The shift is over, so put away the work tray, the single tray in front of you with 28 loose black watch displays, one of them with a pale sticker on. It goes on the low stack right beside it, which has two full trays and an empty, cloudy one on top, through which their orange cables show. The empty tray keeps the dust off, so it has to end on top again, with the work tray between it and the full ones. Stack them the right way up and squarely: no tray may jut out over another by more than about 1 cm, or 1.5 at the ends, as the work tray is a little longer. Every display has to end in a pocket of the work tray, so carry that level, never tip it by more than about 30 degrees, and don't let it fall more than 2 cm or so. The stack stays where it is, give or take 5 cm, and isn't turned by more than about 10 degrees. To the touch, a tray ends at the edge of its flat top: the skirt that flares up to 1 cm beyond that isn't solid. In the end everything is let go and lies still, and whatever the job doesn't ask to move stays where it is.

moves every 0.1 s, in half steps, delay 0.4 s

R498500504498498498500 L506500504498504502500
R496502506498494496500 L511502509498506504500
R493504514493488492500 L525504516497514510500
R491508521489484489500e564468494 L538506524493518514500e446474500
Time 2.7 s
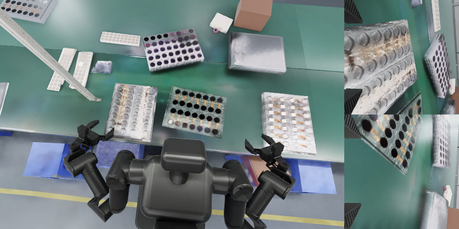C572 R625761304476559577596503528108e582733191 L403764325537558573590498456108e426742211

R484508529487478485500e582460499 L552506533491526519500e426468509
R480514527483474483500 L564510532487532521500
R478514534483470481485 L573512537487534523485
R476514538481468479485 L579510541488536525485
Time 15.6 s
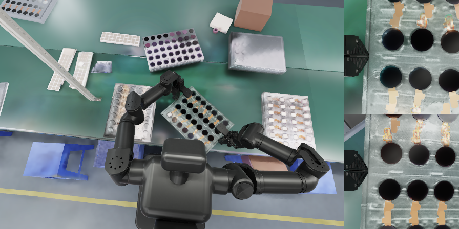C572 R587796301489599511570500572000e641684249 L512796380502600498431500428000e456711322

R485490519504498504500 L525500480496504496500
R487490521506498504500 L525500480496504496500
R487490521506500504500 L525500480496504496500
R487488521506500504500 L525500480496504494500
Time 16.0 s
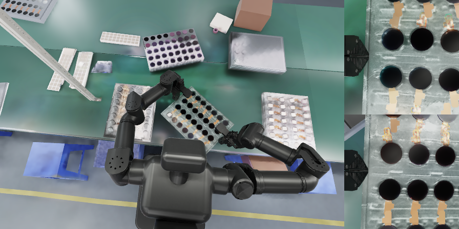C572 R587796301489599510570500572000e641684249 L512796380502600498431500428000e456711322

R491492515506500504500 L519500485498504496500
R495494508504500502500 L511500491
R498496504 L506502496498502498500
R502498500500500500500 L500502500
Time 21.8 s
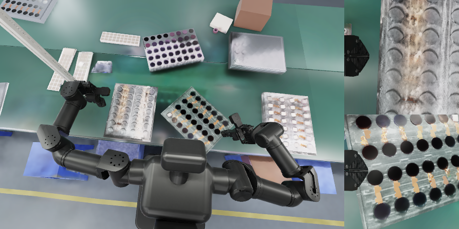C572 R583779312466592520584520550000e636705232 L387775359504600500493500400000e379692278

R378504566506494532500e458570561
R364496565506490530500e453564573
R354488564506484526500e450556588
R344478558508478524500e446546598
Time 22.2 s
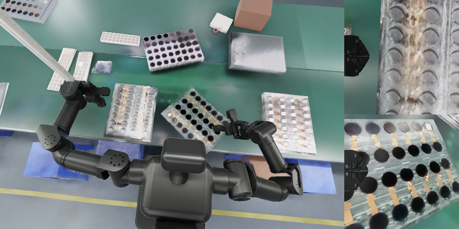C572 R567783324448582525580536548000e630719238 L387775359504600500493500400000e379692278

R339470553509474519500e443532604
R336468543511470515500e441520608
R340464533513468509500e439506612
R347466520514466503500e437490612
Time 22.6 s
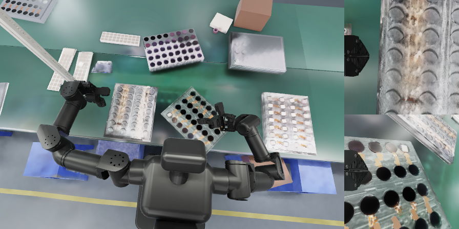C572 R539782336431569521567549556000e620731254 L387775359504600500493500400000e379692278

R356468511516464499500e437478610
R370474505516462493500e437466608
R386480500517462489500e437454602
R404486500521466485500e440446592
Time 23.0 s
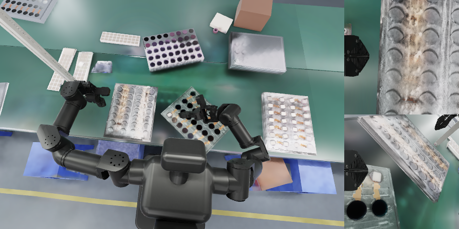C572 R507776343423562511549548572000e608733274 L387775359504600500493500400000e379692278

R422496499521468481500e443440582
R440502502521470477500e445436574
R456506507523472476500e448434564
R471508512523474476500e453436553
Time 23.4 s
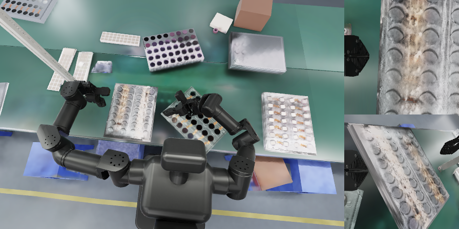C572 R484772343425567500532536587000e596726293 L387775359504600500493500400000e379692278

R485512517522478474500e459438545
R493510520521482477500e462440537
R499510522519484479500e468446530
R506510524517488481500e473454522
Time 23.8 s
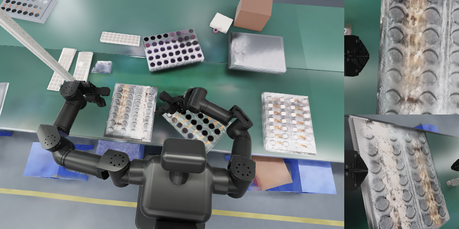C572 R474773344437577496518520596000e586714306 L387775359504600500493500400000e379692278

R507506522513490485500e479462517
R507504518509494489500e485472511
R507502512507496491500e490482507
R504500504504498496500e496490504
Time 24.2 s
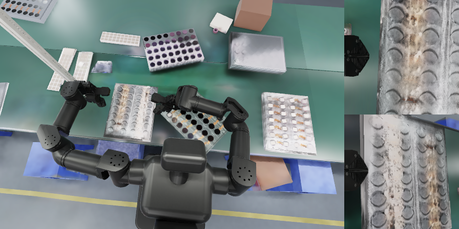C572 R473776348449586500510505599000e579705312 L387775359504600500493500400000e379692278

hold
hold
hold
hold
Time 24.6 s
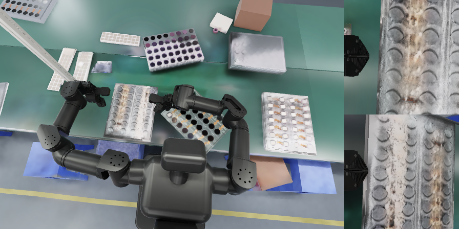C572 R474776350452588503507501600000e577701314 L387775359504600500493500400000e379692278

hold
hold
hold
hold
R500514502 L500512500
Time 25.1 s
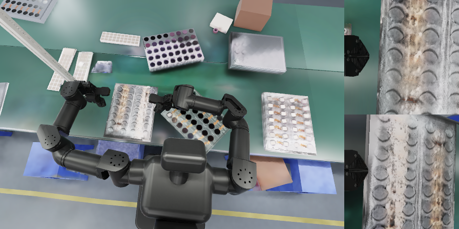C572 R474776350453588503507500600000e577701314 L387775359504600500493500400000e379693279

R500526502500500498500 L500526500
R502542500500500494500 L500542498
R500548498 L500550500
R500544498498498496500 L498544498
R502536498 L496534498
R498518498 L496518498
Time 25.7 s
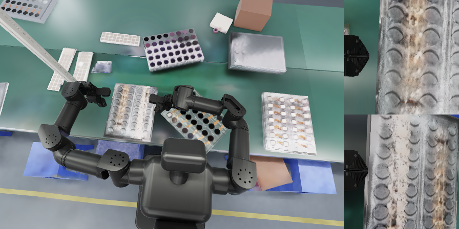C572 R475780351455589504507499600000e576701314 L387779360504600501493501400000e380694279

R500508496 L498508496
R498502498
hold
hold
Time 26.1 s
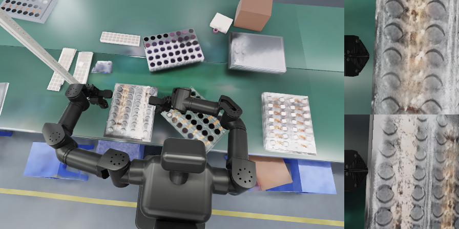C572 R475786351456590503506500600000e574703313 L387786360504600500493501400000e381696281

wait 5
R498508500 L500506502
R498516500 L502514502
R500524498 L502522500
R500526498 L502526500
R502524498 L500522500
R502520498 L500518498
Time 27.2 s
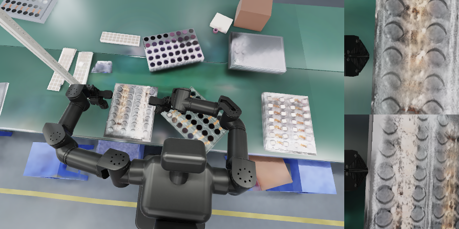C572 R474788352456590503506500600000e573704313 L387788360504600500493501400000e381696281

R498512500 L502510500
R494506500 L508504499
R488500501 L514502499
R484500501 L518502499
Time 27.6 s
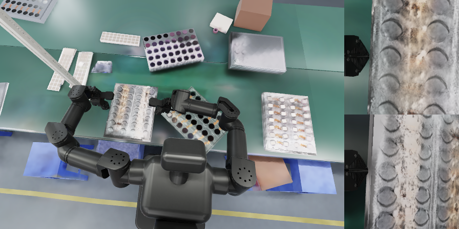C572 R474792351456590503506500600000e572706313 L387792360504600500493501400000e382698282

R482496497 L520502499498502498500
R476488494500498504500 L526502500498504494500
R471480492501496508500 L532500502500506494500
R467476492501496508500 L536498502499506492500
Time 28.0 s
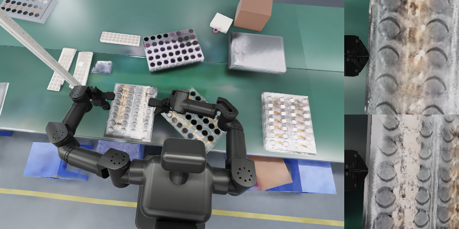C572 R473794352457590503507500600000e571707312 L388792360503600500494501400000e382698282

R469466492501496508500 L534488502500506494500
R467456492501496508500 L532478502500504494500
R468450494503496508500 L532472506500504494500
R470452494503496508500 L533472508501506492500
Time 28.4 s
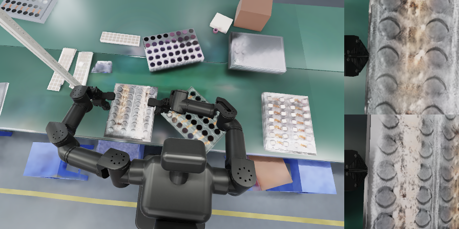C572 R473794352458590503507500600000e570706313 L389793359503600500494500400000e382698282

R470462494503496510500 L533482508501506492500
R470470496501496508500 L534490506501506492500
R472476496501496508500 L534496506499506492500
R470478496503496508500 L534496506499504492500
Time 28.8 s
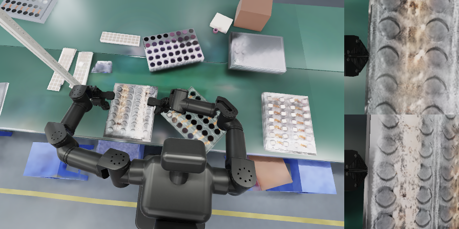C572 R473790351458591503507500600000e570705313 L388789359502600499494499400000e381697282

R470478494503496508500 L534496506502504494500
R469478492501496508500 L534496506502504494500
R469478490501496508500 L534496506499506492500
R469478492501496508500 L534498506499506492500
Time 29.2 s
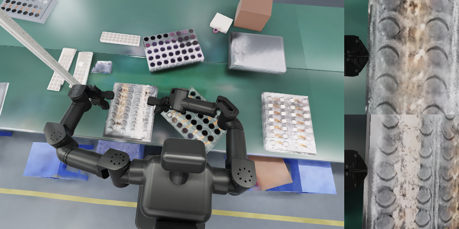C572 R473789352457590503507500600000e570704313 L388788359503600499493499400000e381696281

R469478492501496508500 L534496506501506492500
R469478492501496508500 L534496506502506494500
R469478492501496508500 L534496506502504494500
R469478492501496508500 L534498506499504492500
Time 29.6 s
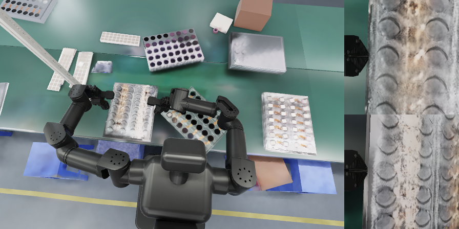C572 R473789352457590503507500600000e570704313 L388788359503600499494499400000e381696281

R469478492501496508500 L534498506499506492500
R470478494501496508500 L534498506499506492500
R470478494501496508500 L534496506501506492500
R470478494503496508500 L532496506502504494500
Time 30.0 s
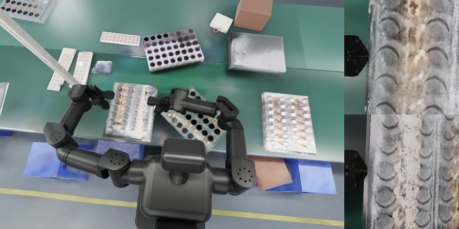C572 R473789352457590503507500600000e570704313 L388788359502600499494499400000e381696281

R469478492503496508500 L532496504500504494500
R469478492503496508500 L532496504499506492500
R469478492501496508500 L534496506501506492500
R469480492501496508500 L535496508501504492500
